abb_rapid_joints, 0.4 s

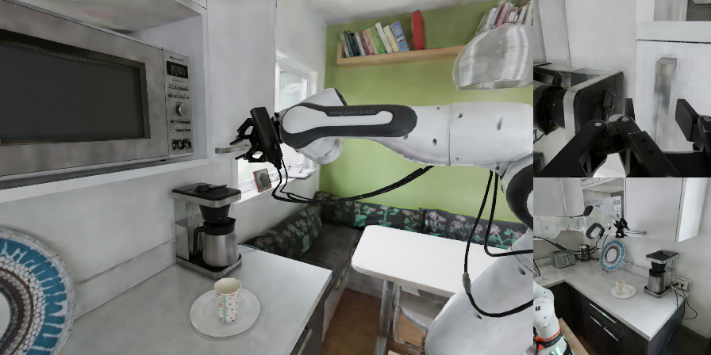R joints -18 -25 13 -120 31 160 63, 615 -27 534, 91 5 -42, 42 1 91, 40. Camera 113 601 613, 52 -83 -20, -85 -53 1
MoveAbsJ [-17.6,-25.4,12.6,-119.9,30.6,159.5,62.6], vmax, fine, tool0;
g_MoveTo 39.5;

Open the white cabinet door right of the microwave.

MoveAbsJ [-18.3,-21.7,13.8,-116.7,29.4,160.4,63.2], vmax, fine, tool0;
g_MoveTo 39.0;
